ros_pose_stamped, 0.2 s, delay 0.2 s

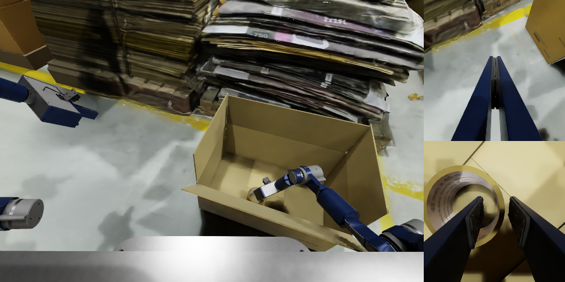R 556 -245 49, 28 11 -95, 39 -92 0, 30. L 614 390 486, 52 -32 -79, -66 -74 -14, 0. Base. Camera 117 1 924, 66 0 -75, 0 -100 0
right_pose: {position: {x: 0.5565, y: -0.2447, z: 0.0492}, orientation: {x: -0.968, y: -0.198, z: -0.149, w: 0.028}}
right_gripper: {position: 0.0296}
left_pose: {position: {x: 0.6142, y: 0.3904, z: 0.4861}, orientation: {x: 0.875, y: -0.360, z: 0.319, w: 0.049}}
left_gripper: {position: 0.0000}
base: {forward: 0.0000, left: 0.0000, turn_left: 0.000}

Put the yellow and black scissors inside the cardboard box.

right_pose: {position: {x: 0.5669, y: -0.2296, z: 0.1154}, orientation: {x: -0.975, y: -0.159, z: -0.158, w: 0.016}}
right_gripper: {position: 0.0498}
left_pose: {position: {x: 0.6142, y: 0.3905, z: 0.4861}, orientation: {x: 0.876, y: -0.359, z: 0.319, w: 0.049}}
base: {forward: 0.0000, left: 0.0000, turn_left: -0.001}
